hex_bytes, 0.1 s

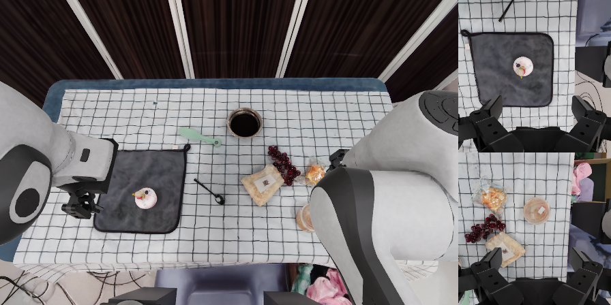R 232 537 128, 1 100 -2, -1 -2 -100, 85. L -274 533 142, 0 100 -2, -4 -2 -100, 85. Camera 842, 1 92 39, 100 -1 0

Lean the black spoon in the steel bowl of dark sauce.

75D7D183D7FB7FE84B636800800800800800800004
